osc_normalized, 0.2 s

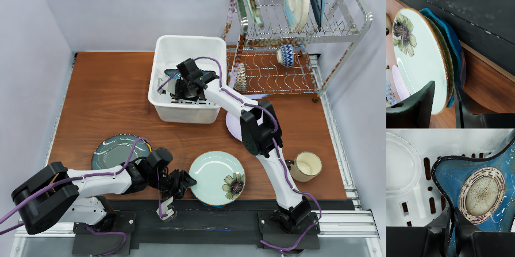R 492 37 64, 44 40 -81, 89 -9 44, 6. L 116 23 53, -19 -77 -61, -22 64 -74, 27. Camera -160 19 971, 48 -1 -88, 0 -100 1

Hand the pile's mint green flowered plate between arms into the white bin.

[-0.005, 0.000, -0.014, -0.006, 0.009, -0.005, 0.24, -0.006, 0.003, -0.003, 0.006, 0.010, 0.000, 1.00]
